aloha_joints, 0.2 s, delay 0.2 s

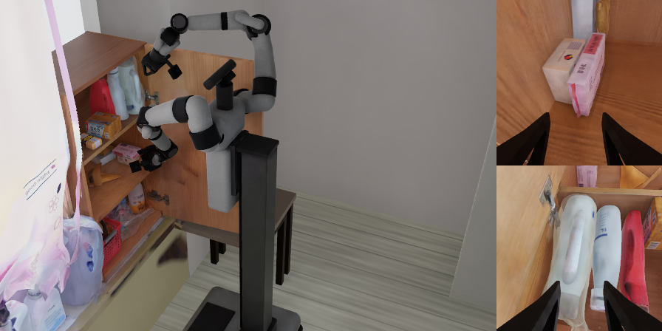R joints -150 48 -107 -99 -7 -46 -53, 360 -124 507, 55 -18 -81, 9 98 -15, 38. L joints -69 -18 -125 -67 -124 -33 -54, 465 -154 66, 87 -36 -34, 32 -13 94, 46. Camera -838 1714 1545, 32 -76 -56, -92 -39 0
[-1.208, -0.312, -2.187, -1.164, -2.161, -0.568, -0.942, 0.51, -2.611, 0.840, -1.861, -1.724, -0.128, -0.797, -0.929, 0.42]

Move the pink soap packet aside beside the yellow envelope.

[-1.109, -0.385, -2.210, -0.952, -2.226, -0.529, -0.839, 0.51, -2.611, 0.840, -1.861, -1.724, -0.128, -0.797, -0.929, 0.43]
